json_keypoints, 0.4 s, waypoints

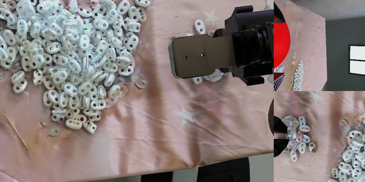R 460 -355 20, 0 1 -100, 100 3 0, 11. L 480 223 242, 95 -15 -26, -16 -99 1, 94. Camera 439 -60 858, -2 -19 -98, -14 -97 19
{"right": {"points": [460.1, -355.6, 139.8, 444.5, -355.1, 19.9, 475.4, -354.3, 19.8]}, "left": {"points": [365.8, 241.9, 273.1, 471.3, 166.9, 242.9, 489.3, 279.9, 241.6]}}

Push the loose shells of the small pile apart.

{"right": {"points": [452.7, -360.3, 139.9, 436.9, -360.2, 19.9, 467.5, -359.2, 19.8]}}
